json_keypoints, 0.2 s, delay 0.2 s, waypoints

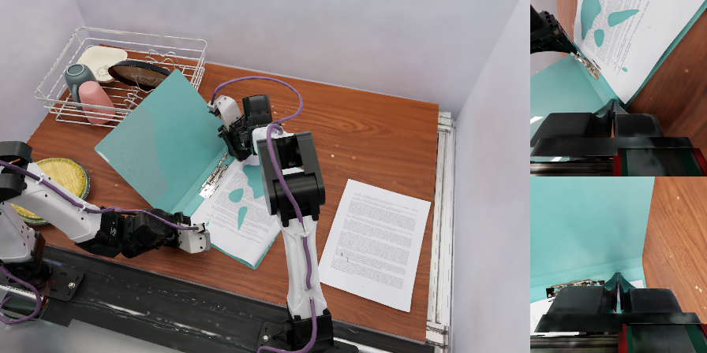R 448 -6 20, 33 67 -66, 90 -43 1, 0. L 220 51 17, 74 -36 -57, -66 -23 -71, 0. Camera -241 -282 945, 56 15 -82, 26 -97 0
{"right": {"points": [408.4, -86.4, 99.8, 438.8, -1.4, 20.1, 456.9, -9.9, 20.4]}, "left": {"points": [131.4, 94.1, 85.1, 213.4, 48.4, 9.7, 226.6, 53.0, 23.9]}}

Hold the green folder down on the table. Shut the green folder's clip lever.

{"right": {"points": [372.1, -75.9, 131.7, 398.4, 13.4, 55.4, 416.8, 5.5, 55.2]}, "left": {"points": [131.8, 96.0, 78.0, 212.8, 53.4, -0.3, 226.3, 57.8, 13.9]}}
